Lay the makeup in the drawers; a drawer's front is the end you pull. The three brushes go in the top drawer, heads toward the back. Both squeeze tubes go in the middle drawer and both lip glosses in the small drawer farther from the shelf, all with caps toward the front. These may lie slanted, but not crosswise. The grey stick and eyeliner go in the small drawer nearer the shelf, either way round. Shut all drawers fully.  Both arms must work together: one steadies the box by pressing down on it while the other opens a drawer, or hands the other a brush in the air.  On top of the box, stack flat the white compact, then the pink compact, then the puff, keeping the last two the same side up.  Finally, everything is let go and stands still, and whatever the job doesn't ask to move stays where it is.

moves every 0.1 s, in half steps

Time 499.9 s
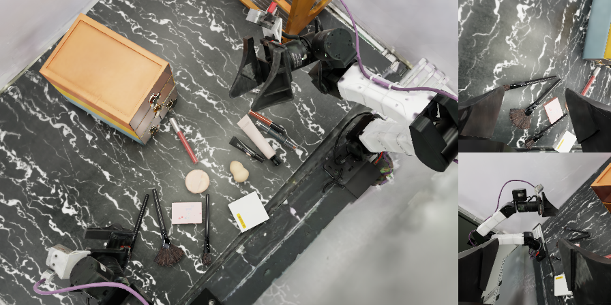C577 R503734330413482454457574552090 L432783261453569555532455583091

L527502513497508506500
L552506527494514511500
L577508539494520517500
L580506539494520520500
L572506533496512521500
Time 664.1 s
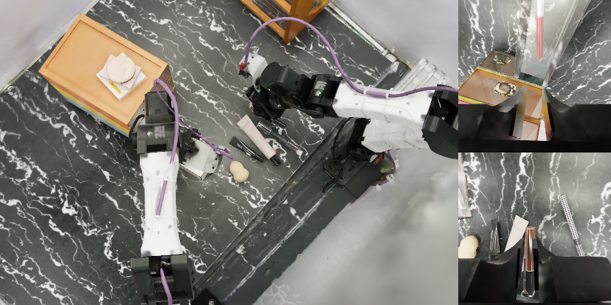C577 R514799344441578521553518583013 L464783318510598519470521407023

R485460493507502499490 L521506418486498500500
R465460490510502499490 L519518420484496501500
R446462482514500497490 L518528418484496501500
R425452475518500499490 L517534400483494500500
R435458485517502503490 L515524424489496500500
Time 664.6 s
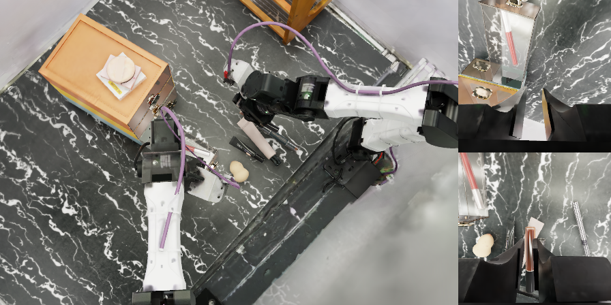C577 R507792338443579521549512586013 L466782302509599513470515406023

R435464488520504503490 L512524429494496500500
R432470488521506502490 L509534427493498499500
R414466478523504500490 L510550407490498498500
R428470484518504504490 L508540431492498500500
R429472488520504506490 L502544439496498499500
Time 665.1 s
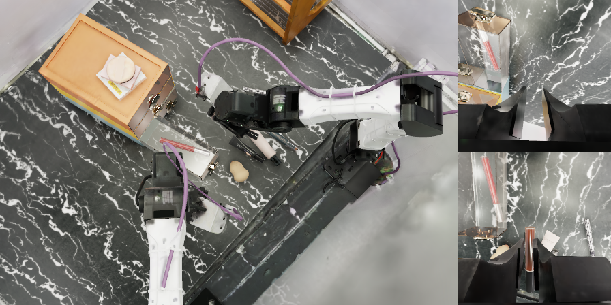C577 R495789333445579526546503589013 L467783287509599514470516406023

R428474489521504507490 L496554442497500497500
R408472478523502506490 L494574425
R424478482518502507490 L495560443
R425480484521502507490 L493550459499502496500
R427482485521502507490 L493552467501504496500
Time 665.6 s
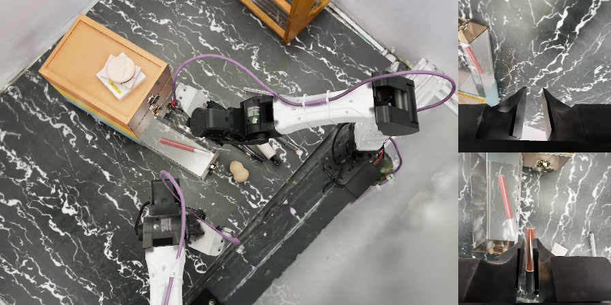C577 R484787329446578531544494590013 L466789276509599515470517406023

R405478478525500509490 L493564456500504494500
R424482482520500509490 L499554465497504494500
R428492484521498510490 L504536484497504491500
R428498486523498509490 L510528502496504493500
R431494486521498510490 L511528500494502491500
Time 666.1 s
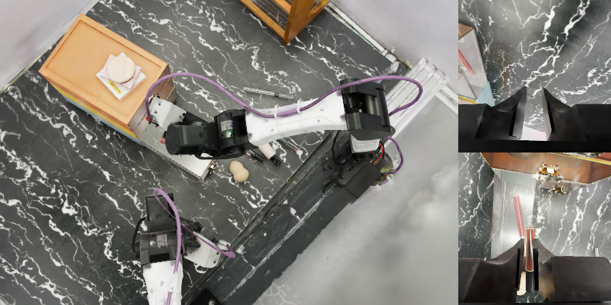C577 R471788324445575536541487590013 L464793272508598517470519407023

R441512488518498510490 L511530497492502491500
R463526497514500511490 L510530496492502491500
R469534502511502514490 L510528493492502491500
R473544504510502513490 L507522493493500496500
R480544503510502510490 L504510496
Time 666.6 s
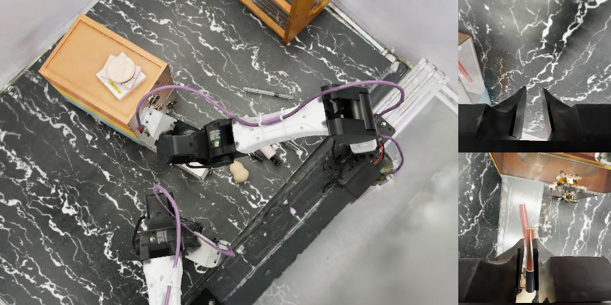C577 R467795323445574538540484590013 L465796271511598514469517406023

R482538501508500511490
R479530501510500513490
R479526501508500514490
R479522501508502511490
R480520500508502511490
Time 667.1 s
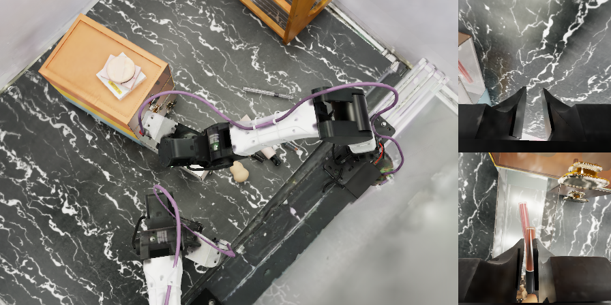C577 R467801323445574538540484590013 L465796272511598515469517406023

R483518500508502511490
R484518501508502511490
R486520500507502510490
R486518500507502510490
R486514500508500509490
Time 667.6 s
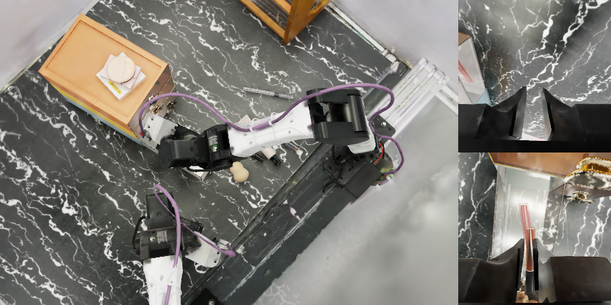C577 R467804323444574538540484590013 L465796271512598515470517406023

R489508500508500509490
R486504500508502509490
R487502501507502510490
R489504500508502509490
R489502500508502509490
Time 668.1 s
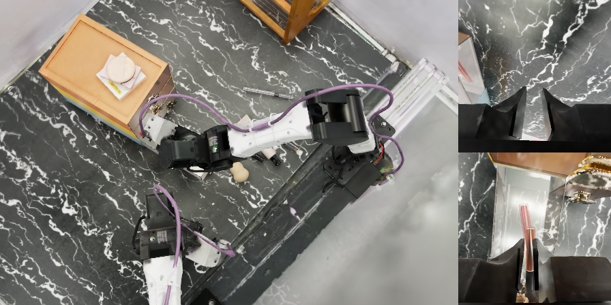C577 R466804323444573539541483590013 L465796271512598514470517406023

R489502500507500507490
R490500501504500507490
R491498503
R496496501
R497496500
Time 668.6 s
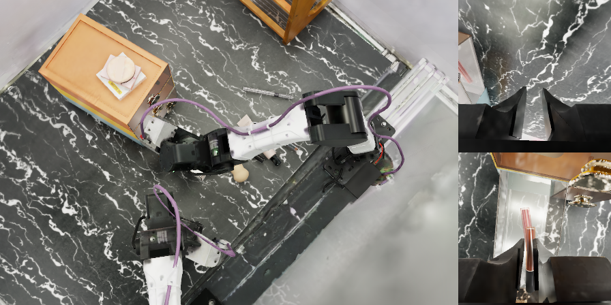C577 R465805323441570541541482589013 L465796271512598514470517406023

hold
hold
hold
R503500500499500499514
R503500500499500499509
R503500500499500499508
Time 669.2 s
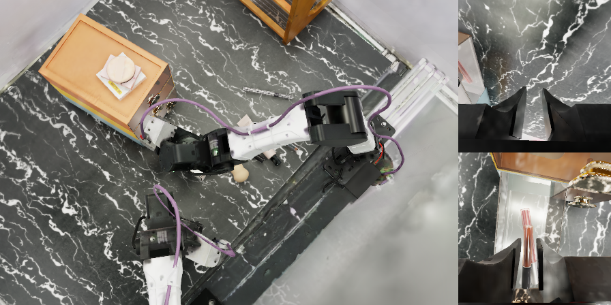C577 R465805323441570541541482589023 L465796271512598514470517406023

hold
R506476497
R510452493
R516428490
R516402485
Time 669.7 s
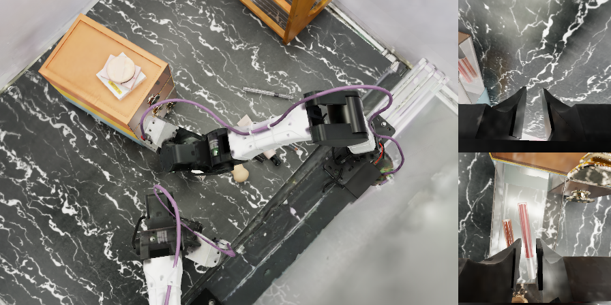C577 R467804323444572541540480589022 L465796271511598514470517406023

R527388471497504508500
R544394459498508510500
R564420451498512510500
R576444449497516508500
R584460454497520508500
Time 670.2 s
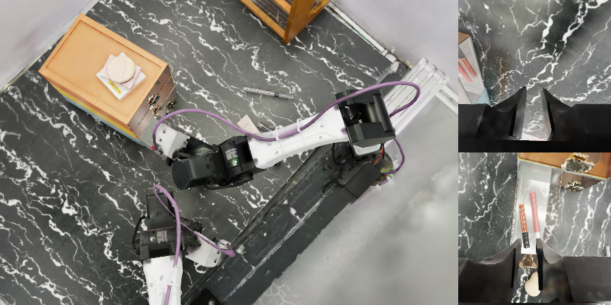C577 R474789313440569540541483590022 L465796271511598514470517406023

R572480474499520504500
R574496478499520507500
R577506478498520510500
R588514470497520514500
R568502475497516514500
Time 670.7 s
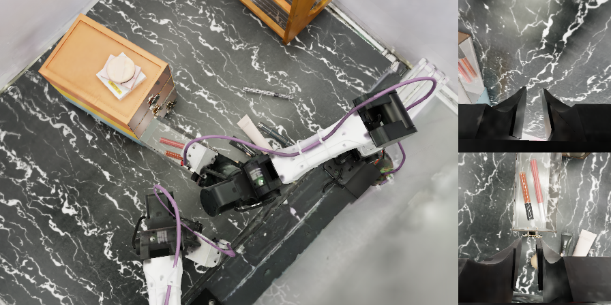C577 R488791304440568543546485588022 L465796271511598514470517406023

R547520491493514521500
R530544507491512525500
R527564513491510528500
R497560508490506530500
R463546505487504532500
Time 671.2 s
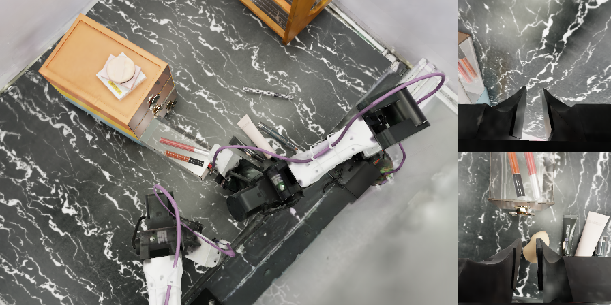C577 R498804305437565543549490587022 L465796271511598514470517406023

R429524516491504534500
R412518530495504530500
R402508543504502527500
R400498544507498527500
R409490539508496526500
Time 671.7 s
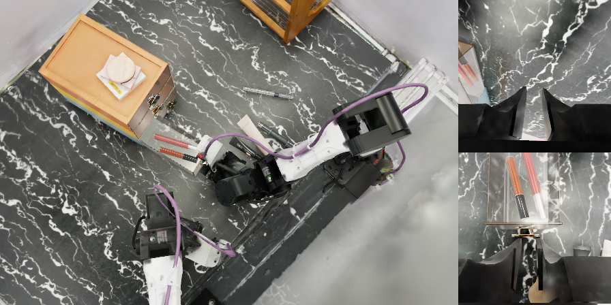C577 R485808312430555545552496585022 L465796271511598514470517406023

R406486539510496527500
R405484540510496527500
R405482537508494526500
R398474538508494528500
R392464533507494533500
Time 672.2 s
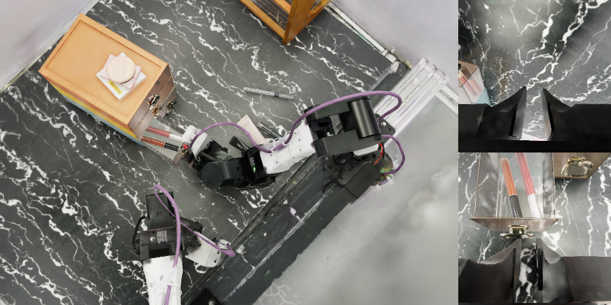C577 R473811321426546549553493585022 L465796271511598514470517406023

R392460527505494534500
R411460517504494530500
R422460512500494525500
R429460511498494521500
R433462512497494517500
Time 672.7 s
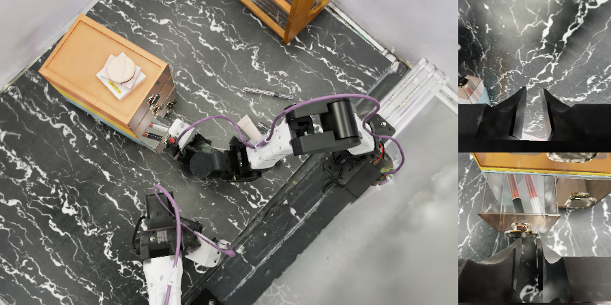C577 R463810326422537551553494585022 L465796271511598514470517406023

R438466511496494516500
R446472511497494514500
R450474507496494513500
R455476505497496511500
R455478505497496511500
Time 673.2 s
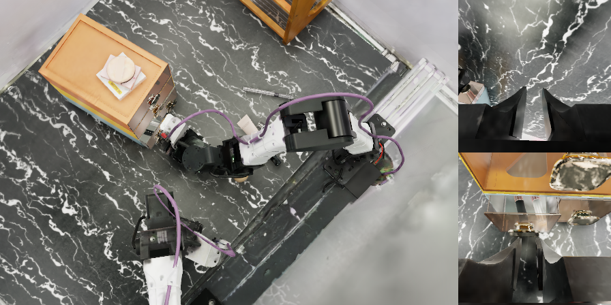C577 R458809328421536550552495585022 L465796271511598514470517406023

R456478507496496510500
R462482504496496510500
R469482502496496510500
R472482500497496508500
R475482500497496508500
R473484498497496508500
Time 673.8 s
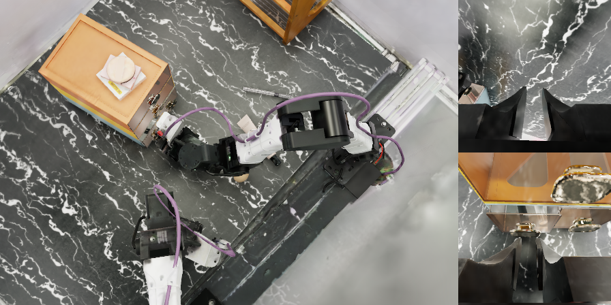C577 R455809329421535550552496585022 L465796271511598514470517406023

R476484498497496508500
R476484498497496508500
R484486498497496506500
R490490498
R496496499
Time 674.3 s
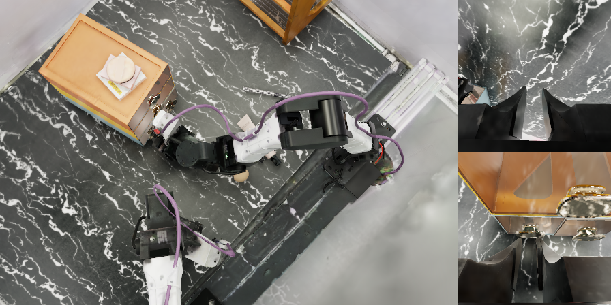C577 R452807329419533548551499586022 L465796271511598514470517406023

hold
hold
R521498485499500501540
R544498471499500501540
R571494492500502503531
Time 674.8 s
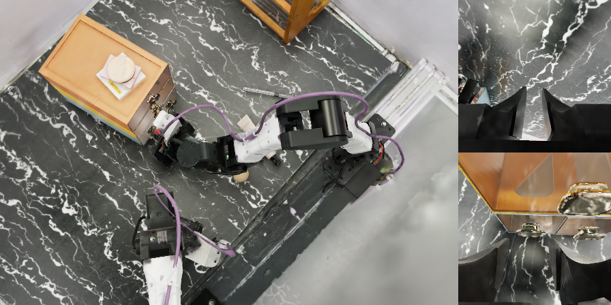C577 R454808328418534547550499587061 L465796271511598514470517406023

R590488515
R579474532501506504500
R555468547500506508500
R536476551501504507500
R532494550
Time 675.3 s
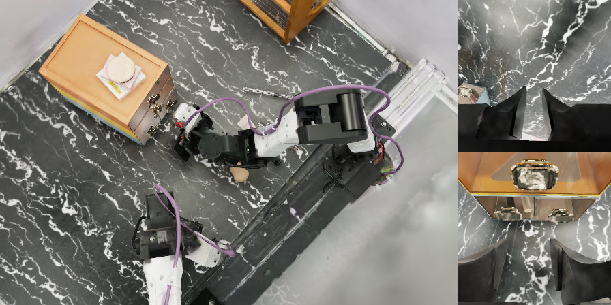C577 R464805334418532548551500586063 L465796271511598514470517406023

R531500540
R527498527
R524494519
R524494516
R524496516
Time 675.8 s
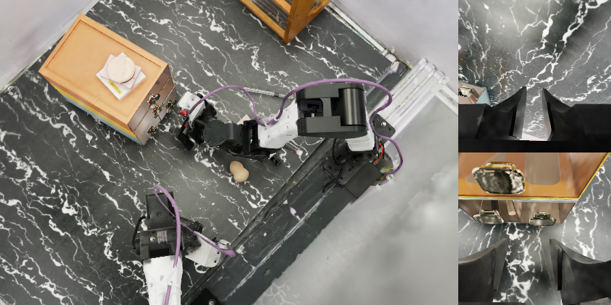C577 R466806340418532548551500586063 L465796271511598514470517406023

R524498516
R525498517
R522496514
R523496509
R520496503
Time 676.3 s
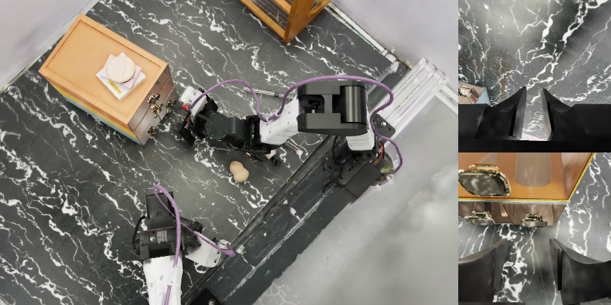C577 R467806343418532548551500586063 L465796271511598514470517406023

R520496500
R521498499
R521498499
R517498500
R508498500
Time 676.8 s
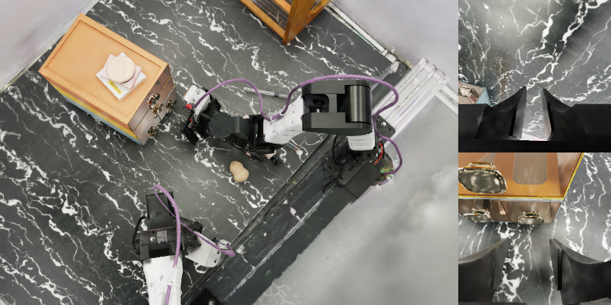C577 R469805343418531548551500586063 L465796271511598514470517406023

R506504500
R504506499
R503506500
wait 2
R490502507500502500500
R479502512
R479502512
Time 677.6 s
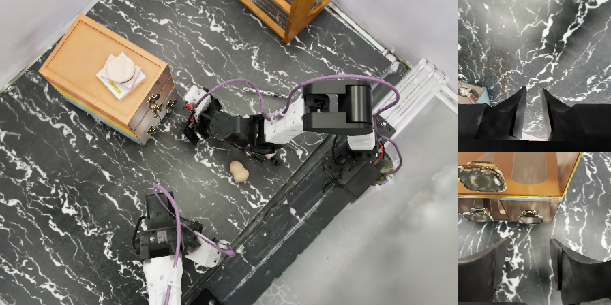C577 R468805343418531548551500586063 L465796271511598514470517406023

R470502518
R469508519
R467512521
R470514518
R477514511
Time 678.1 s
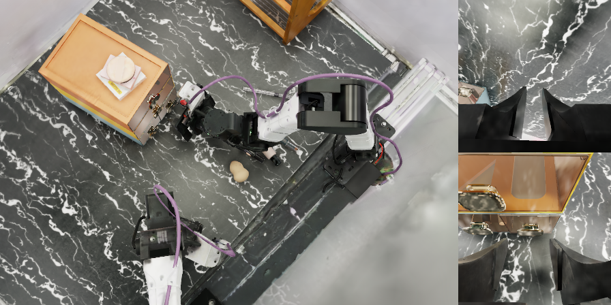C577 R465803345418529550552500585063 L465796271511598514470517406023

R477514508
R476516510
R473516512
R476518510
R483518508
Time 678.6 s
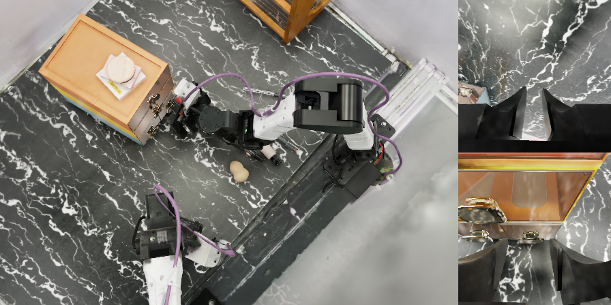C577 R462803347418529550552500585063 L465796271511598514470517406023

R487518504
R489518503
R489516503
R487516504
R491516503
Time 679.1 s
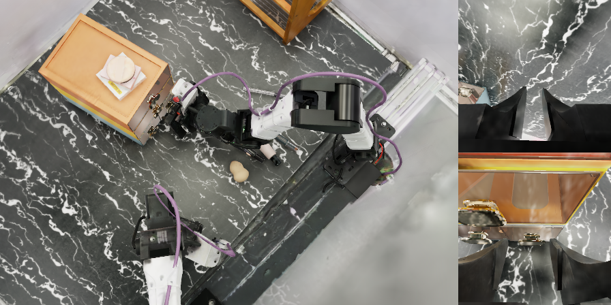C577 R461804347418530549551500586063 L465796271511598514470517406023

R496512501
R499506501
hold
hold
hold
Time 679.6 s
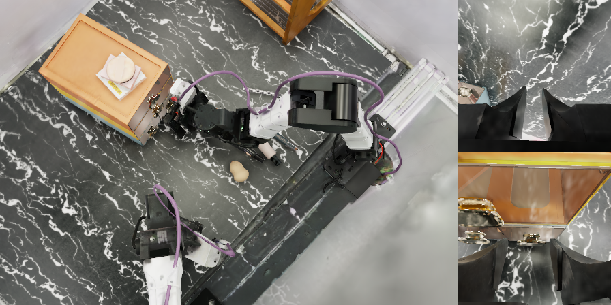C577 R461805347418532548551500586063 L465796271511598514470517406023

hold
hold
R500498500501500501461
R500498500501500501461
R500498500501500501472
R500498500500500503486
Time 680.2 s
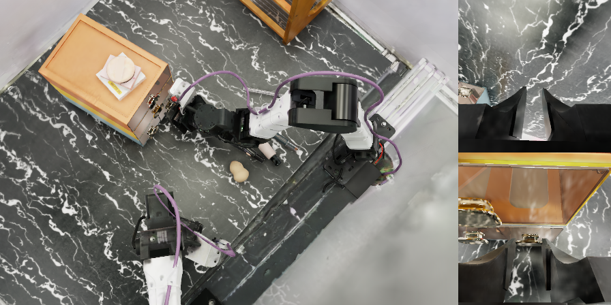C577 R461805347419532549551499586039 L465796271511598514470517406023

R500498500500500503486
R500498500500500503486
R520498489
R543500478
R568500467
R588500456
R591500456
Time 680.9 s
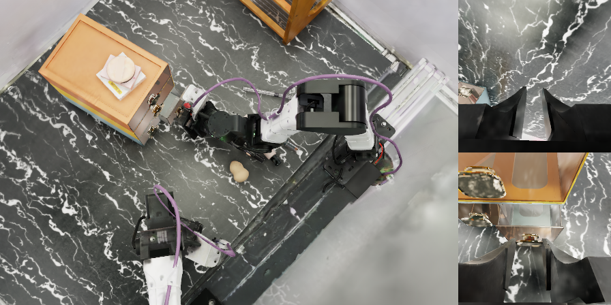C577 R468805343417530548550500587039 L465796271511598514470517406023

R590500454
R590500454
R587502454
R584500457
R574500461
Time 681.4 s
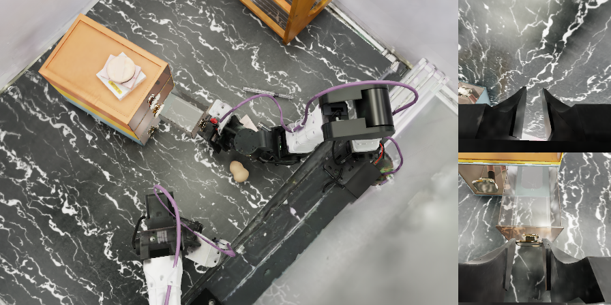C577 R483805335417530548550500587039 L465796271511598514470517406023

R567500465
R558500471
R546500478
R538500482
R534500483
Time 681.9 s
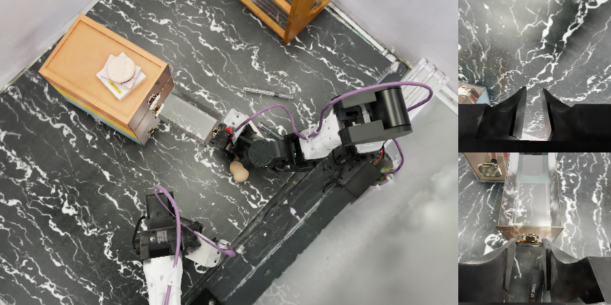C577 R490805330418530548550500586039 L465796271511598514470517406023

R533500485
R531500483
R530500485
R530500485
R528500486
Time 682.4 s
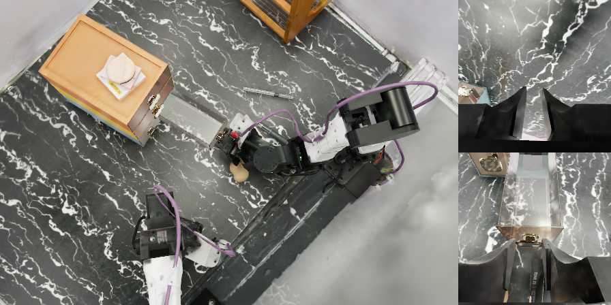C577 R493805328418530549551500586039 L465796271511598514470517406023

R524500490
R518500493
R516500496
R516500496
R516500496
R516500496
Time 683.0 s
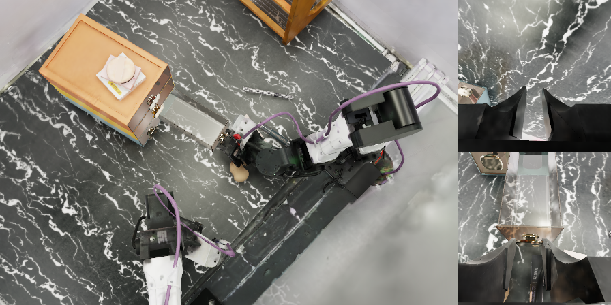C577 R494805327418530549551500586039 L465796271511598514470517406023

R514500497
R508500500
R504500501
hold
hold
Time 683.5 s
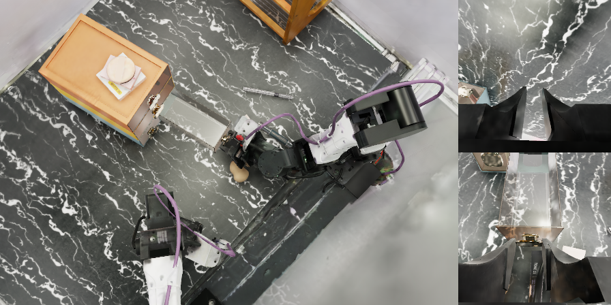C577 R496805326418530548551500586039 L465796271511598514470517406023

hold
R500500503501502499518
R500500503501502499518
R500500503501502499516
hold
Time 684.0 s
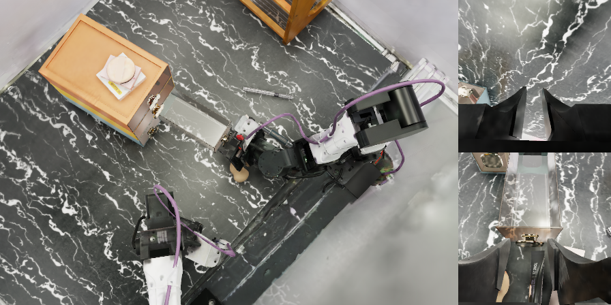C577 R496805326418530549551500586056 L465796271511598514470517406023

R514486495
R530470485
R543456484496502493500
R551456492493504487500
R559476506490508473500
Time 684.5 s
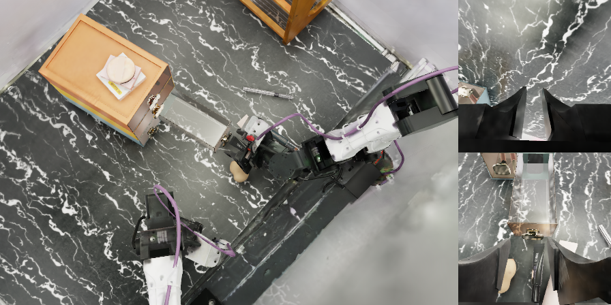C577 R501796323417530547550503586056 L465796271511598514470517406023

R561488511491508465500
R569498511486506455500
R578504514484504449500
R590512512477504445500
R602518515472504440500
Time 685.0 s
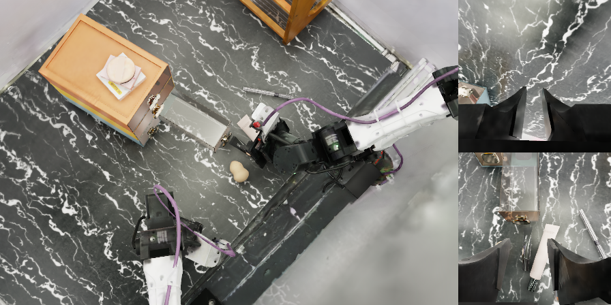C577 R511789325425547547554501584056 L465796271511598514470517406023

R613536513470506440500
R616546507470504443500
R600548500472504452500
R579552495476502462500
R557550492481502471500
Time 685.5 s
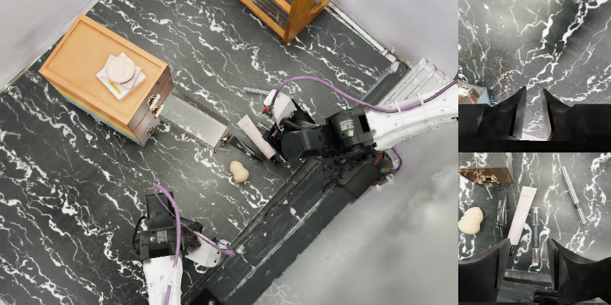C577 R527794328442570542557498582056 L465796271511598514470517406023

R543548492483502480500
R535550493486502483500
R533548496487502484500
R523542495490502487500
R514538495492502491500
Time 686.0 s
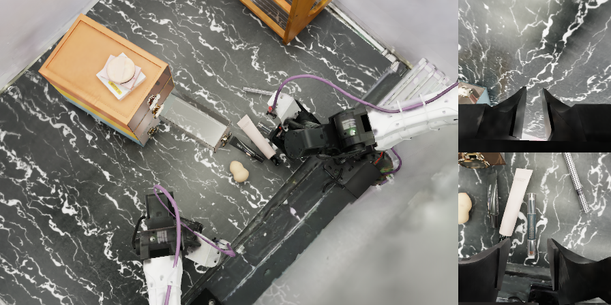C577 R532799328446575539557498582056 L465796271511598514470517406023

R511538494493502493500
R506536494493502496500
R499532493492502497500
R496524493493502499500
R494518491493502499500
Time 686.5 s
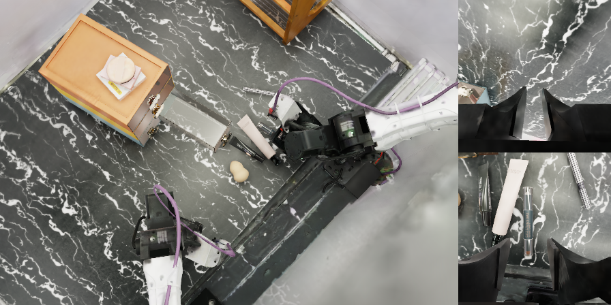C577 R533803328447576539557497582056 L465796271511598514470517406023

R496514493492502500500
R497514494493502499500
R497514494493502499500
R500514494493502499500
R500512494493502499500
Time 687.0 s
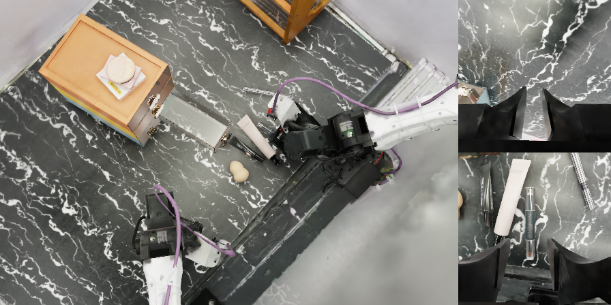C577 R533804328447576537557499582056 L465796271511598514470517406023

R499508496
R497504497
hold
hold
hold
